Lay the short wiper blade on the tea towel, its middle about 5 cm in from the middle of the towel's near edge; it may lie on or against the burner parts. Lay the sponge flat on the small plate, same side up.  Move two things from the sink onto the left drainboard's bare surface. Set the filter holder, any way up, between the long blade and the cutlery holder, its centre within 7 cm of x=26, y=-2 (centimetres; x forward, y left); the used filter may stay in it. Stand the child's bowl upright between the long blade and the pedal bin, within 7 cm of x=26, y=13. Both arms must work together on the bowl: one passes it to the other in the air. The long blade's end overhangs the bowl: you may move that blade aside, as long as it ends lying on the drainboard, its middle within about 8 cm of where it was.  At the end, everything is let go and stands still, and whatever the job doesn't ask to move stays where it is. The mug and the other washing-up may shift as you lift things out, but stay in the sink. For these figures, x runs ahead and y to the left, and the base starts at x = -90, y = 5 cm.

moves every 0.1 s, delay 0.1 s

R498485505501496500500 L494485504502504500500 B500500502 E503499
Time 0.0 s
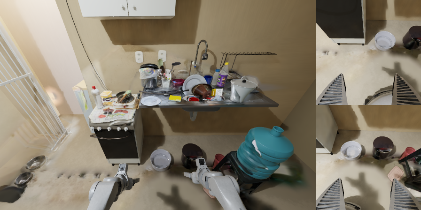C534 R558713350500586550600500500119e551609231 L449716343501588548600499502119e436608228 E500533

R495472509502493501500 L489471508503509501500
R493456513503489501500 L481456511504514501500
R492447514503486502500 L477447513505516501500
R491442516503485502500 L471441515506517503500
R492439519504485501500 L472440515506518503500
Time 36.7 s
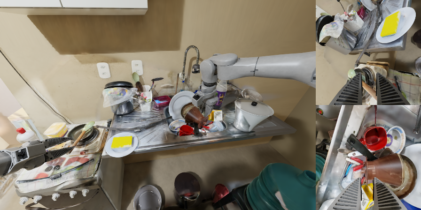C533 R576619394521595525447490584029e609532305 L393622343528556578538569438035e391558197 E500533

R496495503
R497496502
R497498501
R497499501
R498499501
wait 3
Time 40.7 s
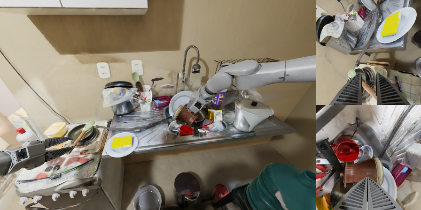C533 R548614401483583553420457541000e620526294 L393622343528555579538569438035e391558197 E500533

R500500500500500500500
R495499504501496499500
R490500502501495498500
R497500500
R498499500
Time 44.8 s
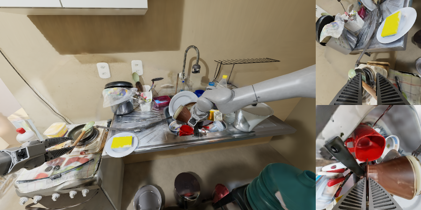C533 R564635399513581557424472559003e613532302 L393622343528555579538569438035e391558197 E500533

R499496503
R499496504
R499496504
R499496503
R499497503
R499497502
R499498502
R499499501
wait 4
R501489498502499502497
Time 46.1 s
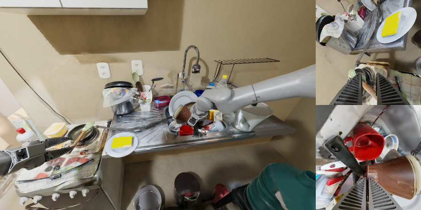C533 R564634400513581557424471559003e613532301 L393622343528555579538569438035e391558197 E500533

R502479496503499505497
R499469497504497506497
R494465497504494505497
R483464499503490504497
R476466501502487504497
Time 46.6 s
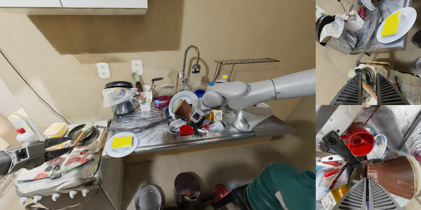C533 R560621399503578562423462551003e619529295 L393622343528555579538569438035e391558197 E500533

R462479506500481501497
R450490511499477499497
R445499511497476497497e479498524
R444503510497476496497e474500528
R445510506496476496497
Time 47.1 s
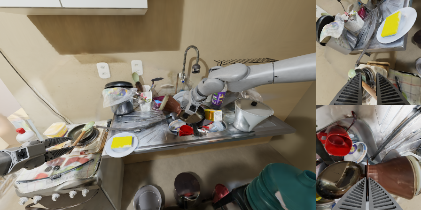C533 R539612405481578560410462521003e615525299 L393622343528555579538569438035e391558197 E500533

R444510506496475496497
R446509507497479496497
R449513504497483495497
R456516501498487495497
R462517499499491496497e466513517
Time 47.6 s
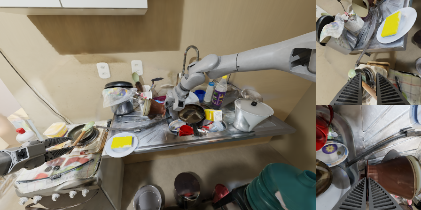C533 R513615410468582548405469490003e597525313 L393622343528555579538569438035e391558197 E500533

R467518499499495496497e469515513
R471521497499496495497
R482516496499497497497
R493508496
R501504497
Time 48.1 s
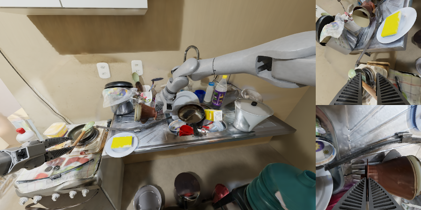C533 R499621411469583546405474482003e584529318 L393622343528555579538569438035e391558197 E500533

R501502497
R500502497
R500502498
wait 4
R498504502496500499497
R496507504493500498497
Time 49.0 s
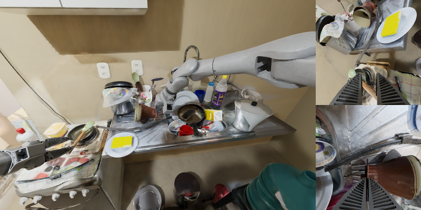C533 R500622411469584544405475483003e582530318 L393622343528555579538569438035e391558197 E500533

R493507504493500498497
R492507502494499498497
R493505501496499499497
R493503499
R495501499499500500524
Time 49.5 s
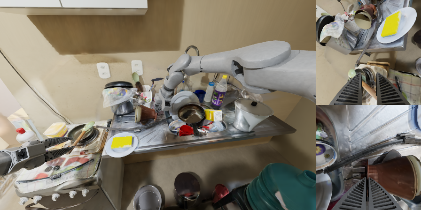C533 R499625413472589536404477484003e569533320 L393622343528555579538569438035e391558197 E500533

R497499499499500501524
R497499499499500501518
R498500498
R497500498
hold
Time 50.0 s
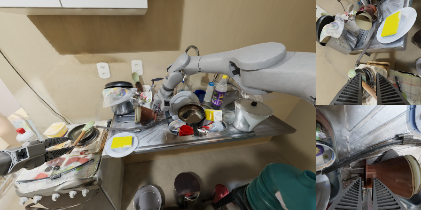C533 R498625412472589535404476484025e568534321 L393622343528555579538569438035e391558197 E500533

R501499502
hold
hold
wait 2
R504487494
R508474489
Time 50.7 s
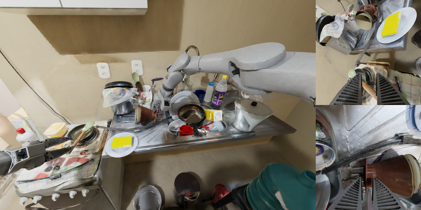C533 R498625411472589534404476485025e569534320 L393622343528555579538569438035e391558197 E500533

R517472493498510504500
R522481495496518508500
R527496496493524510500
R527505497491528512500
R526511497490529512500
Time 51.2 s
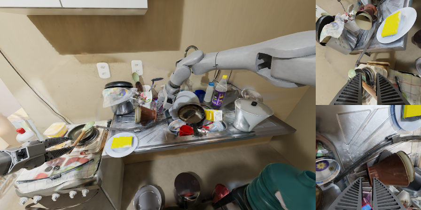C533 R504619405469589533407464511025e584529318 L393622343528555579538569438035e391558197 E500533

R527515495490529512500
R526515495490529512505e530519486
R527515495490529512505e528520485
R528519492489529512500
R528518492489529512500
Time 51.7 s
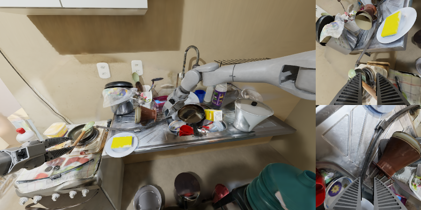C533 R515625402466588533435453560029e599536311 L393622343528555579538569438035e391558197 E500533

R527516494490529512500
R527516494490529512500
R527516494489529512500
R527516493489529512500
R527520494490529511505
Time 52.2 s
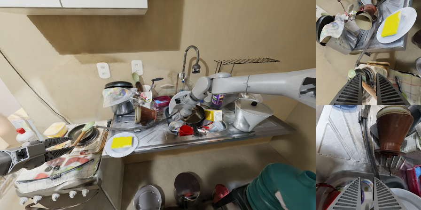C533 R525631398462586534485458590030e608543304 L393622343528555579538569438035e391558197 E500533

R526523494490529510505e510523485
R519537500491528507500e497530493
R514555502491527504500
R505557503493522501500
R500549506495517499500
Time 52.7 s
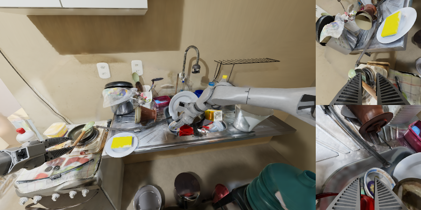C533 R532646399466586539536473589034e609554301 L393622343528555579538569438035e391558197 E500533

R499530502497508499500
R500512498
R502502500
hold
hold
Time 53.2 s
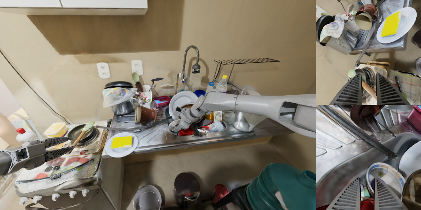C533 R531655400471587540545476586034e602561303 L393622343528555579538569438035e391558197 E500533

R497510504500501498500
R492518507500502497500
R490523508
R492523508
R494521509
R494521507
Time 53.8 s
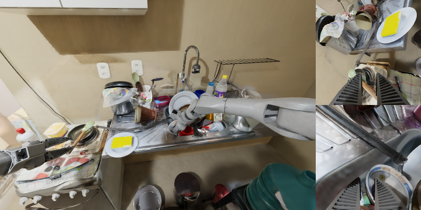C533 R528663405474588540547475585034e595564306 L393622343528555579538569438035e391558197 E500533

R496515505
R498509502
R500504500500499499466
R501502499500499498466
R502502500500500499485
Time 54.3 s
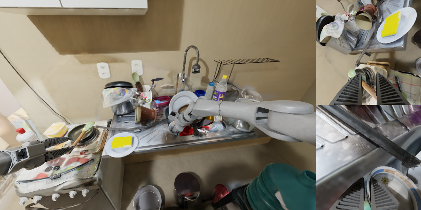C533 R526668406474588540546475585010e591567306 L393622343528555579538569438035e391558197 E500533

R503501501500500499495
R503500501501500499496
R502500501
R503501501
R503501501
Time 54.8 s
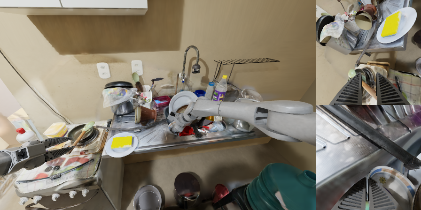C533 R525668406474588540546475585005e591567306 L393622343528555579538569438035e391558197 E500533

R502501501
R502500500
hold
R496495500502496497496
R491490499505492494496
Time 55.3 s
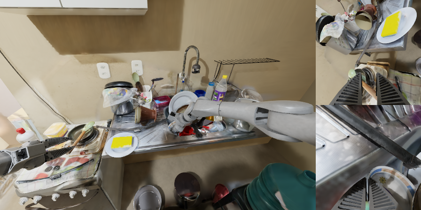C533 R526668406474588540545474585005e591567307 L393622343528555579538569438035e391558197 E500533

R491483499508493491496
R491478499511496489496
R495478499510497488496
R496479498509498488496
R498478501506498490496
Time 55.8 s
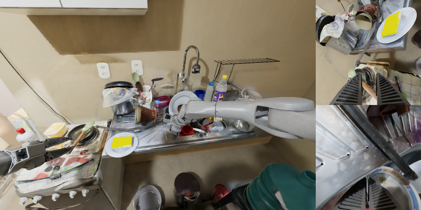C533 R525662405488585551531454583005e591564308 L393622343528555579538569438035e391558197 E500533

R500480501502497493496
R506480504500498496496
R509482505499499498496
R513484506498500499496
R515485505498500499496
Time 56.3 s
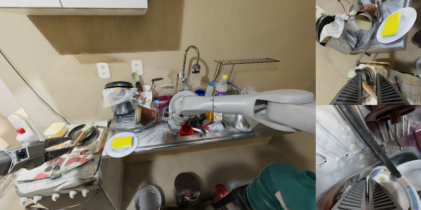C533 R527655405494585552525451583005e590560310 L393622343528555579538569438035e391558197 E500533

R516485505498500500496
R514485504
R515484503498499501496
R514484503
R515481501499500502496
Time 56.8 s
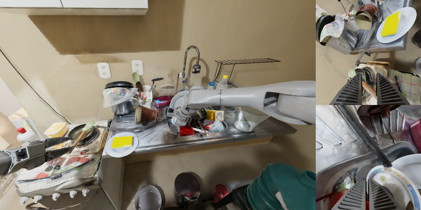C533 R534650405493587548524455586005e595554310 L393622343528555579538569438035e391558197 E500533

R513480498499499504496
R509476494499499505496
R506473491500499506495
R500471490500499507495
R492471488499499508495
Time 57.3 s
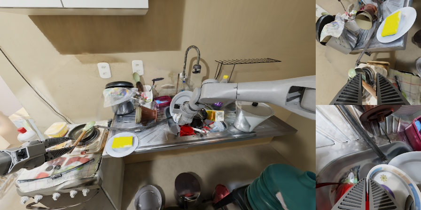C533 R538642400486588545524459588005e605548306 L393622344528555579538569438035e391558197 E500533

R479472484498499509496
R473472483498499510496
R473472484498499510496
R474473485498499509496
R482482491499499506496
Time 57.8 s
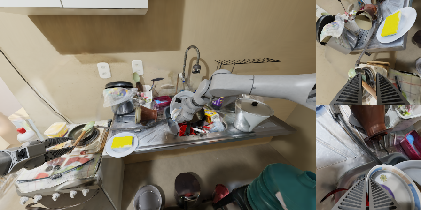C533 R529630392473587542529466589004e610545303 L393622343528555579538569438035e391558197 E500533

R492491497e501504499
R495495499e500504499
R497501496
R497501496
R497500496
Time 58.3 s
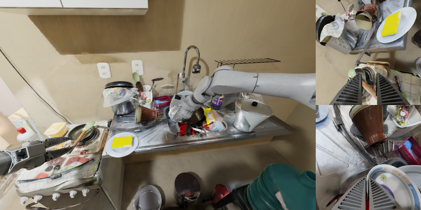C533 R526626392470585542530466589004e611546302 L393622343528555579538569438035e391558197 E500533

R498500497
R498501498
R499500499
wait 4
R487497492502500505496 L515497504498501497500
R474494484504499510496 L530493508497501494500
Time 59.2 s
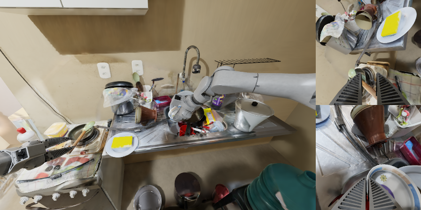C533 R525626390468585542530467590004e612546301 L394622344528555578539568438035e390558197 E500533

R463493477506497515496 L549489514495502490500
R458492474507497517496 L560487517493503488500
R460492473506498516496 L566484520492504488500
R464493475505498515496 L567483521492503487500
R480496486503499509496 L567483521493503487500
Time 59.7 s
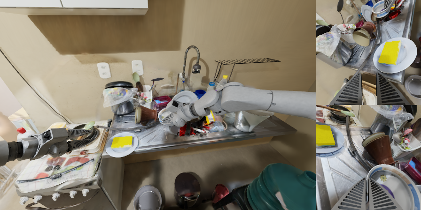C533 R507622379447570548535466588004e618553292 L420616351542557571549552430035e386557206 E500533

R495499496 L566482521493503488500
R500498502 L566481522493503488500
R499497503 L565480524494503488500e493503549
R499497503 L563480528495503490500e495501555
R499497503 L561478533496502492500
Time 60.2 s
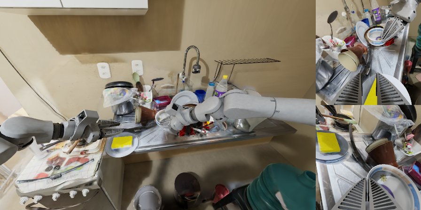C533 R504622376443567548536468587004e620555288 L456610360559554560555527421035e381558228 E500533

R499497502 L555480538497502495500
R500498501 L549480543498502498500
L539478546
L535476546502500501500e516515557
L534477545502501501500e521519555
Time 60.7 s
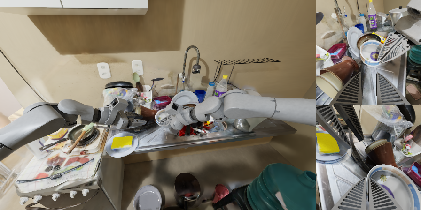C533 R503621377443566549536467587004e620555288 L483609375565555552553516417035e383557258 E500533

L535482542501501501500
L533486540501501502500
L531489538501501503500
L518490524
L506490510
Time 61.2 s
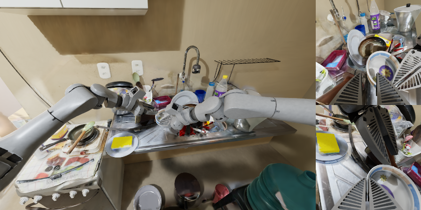C533 R503621377443566549536467587004e620555288 L498606393564558551551518416035e394562282 E500533

L500497502
hold
hold
L505507505
L512512510
L517512513501501501500
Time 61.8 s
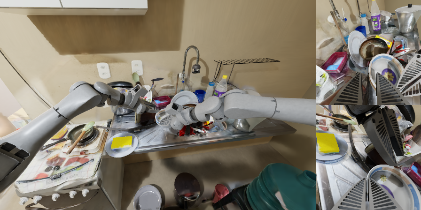C533 R503621377443566549536467587004e620555288 L500607395563558551551518416035e396563285 E500533

L518510515
L517508514
L515507512500500500500
L511504509
L506500506
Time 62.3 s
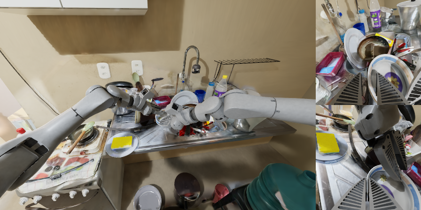C533 R503621377443566549536467587004e620555288 L507614400563559550550519415035e402565291 E500533

L502499503501500500464
L501499502501500500464
L501498502501500500484
L501498502
L501498502
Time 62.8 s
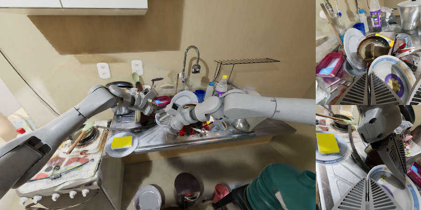C533 R503621377443566549536467587004e620555288 L508614401563559550550519415004e403565293 E500533

L500499501
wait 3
R500501500499500499532
R500501499499500499532
R500500500500500500523
hold
R507489494
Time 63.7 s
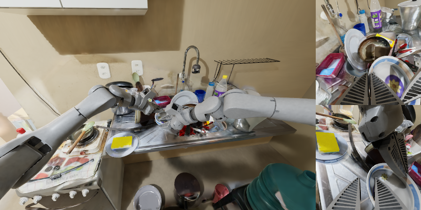C533 R504621377443566549536467587035e620555288 L508614402563559551550520416003e403565292 E500533

R516481487
R526478494499500499500 L487498492498498499497
R532479502497500498500 L474496484497496498497
R533484518496501496500 L459499475495494498497
R533489529495501496500 L451502468494493497497
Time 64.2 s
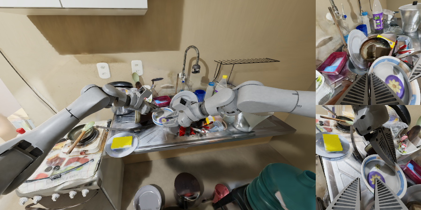C533 R513614374443569546534469589035e625550284 L502610398563558552554517417003e399565288 E500533

R519493522498501497500 L445505468494490497497
R515498517501503497500 L437510473494486499495
R519505514502504496500 L428517482495480500492
R500500500500500500500 L500500500500500500500 B500500500
R500500500500500500500 L500500500500500500500
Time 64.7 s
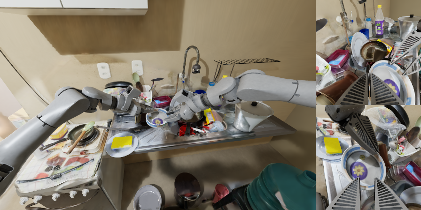C533 R512609376441570541531473591035e624547286 L496605389566554552557509419003e392566276 E500533

R502501503 L489489503501497497500
R501501502 L498500497
R501502502
R501502501
R501501501
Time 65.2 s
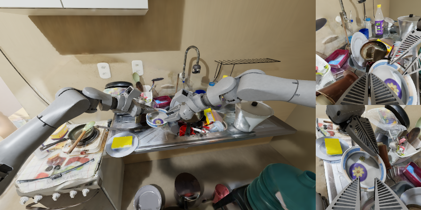C533 R512608377441569541531473591035e624547286 L494604389566553553558509419002e391565276 E500533

hold
R505489498
R509477495
R518471498499500499500
R525475503497500499500
R532485513496501498500 L486503496499496496498
R536494520496501496500 L471506491499492493498
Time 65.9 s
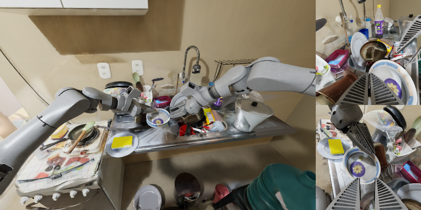C533 R520600376442572538530476592035e626543284 L494603389566552554559509420002e391566273 E500533

R522498514497501498500 L457517485498488491498
R506499504 L451522481498485490498
L449526480497483491498
L451526479497482491498
L450522483498480492498e510527441
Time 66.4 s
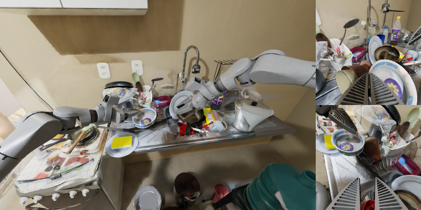C533 R528599380444575537531478592035e626542285 L469604385557541571578499437002e387572248 E500533

L450521484498478494498e516529446
L450519488498477495498
L450518490497477495498
L455519502496477495498
L461521512496477495498
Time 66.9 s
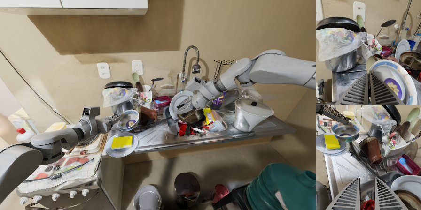C533 R528599380444575536531478593035e626541285 L443610382529537588596490473002e394584227 E500533

L470522527495477495498
L475524538494477495498
L482523543494480496498
L487522543495483496498
Re499505501 L493521537495487496498
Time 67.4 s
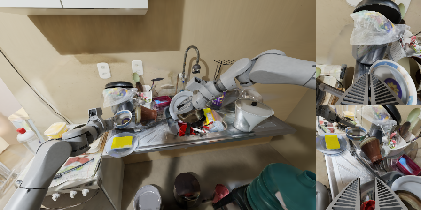C533 R528599380444575536531478593035e626542285 L429624396497546589598482512002e408598240 E500533

Re499505501 L497520531496490496498e528512538
R503505500 L500511518498495498498
R502502501 L503504506
R502500502
R501500502
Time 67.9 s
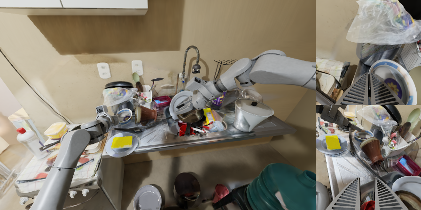C533 R527599380444574536531478593035e626542285 L427629406489549586595479524002e416602252 E500533

hold
hold
hold
hold
hold
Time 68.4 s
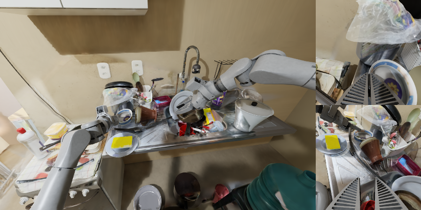C533 R527599380444574536531478593035e626543285 L427630406489550586595479524002e416602252 E500533

L500504500
L500507500
L501507500500500501498
L501506500
L500503500
L499502500
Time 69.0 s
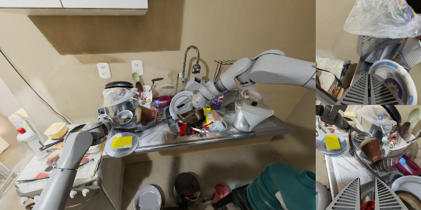C533 R527599380444574536531478593035e626543285 L428633406488550586595481524002e417602252 E500533

L499500500501500500528
L500500500501500500528
L500499500501500500520
hold
hold
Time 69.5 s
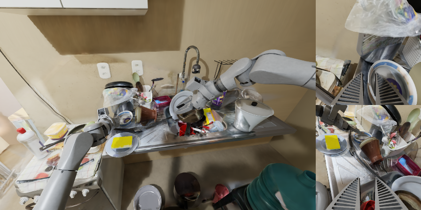C533 R527599380444574536531478593035e626543285 L428633406488550586595480524028e417602251 E500533

hold
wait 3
L501493493
L502486485
L503484479
L505485477
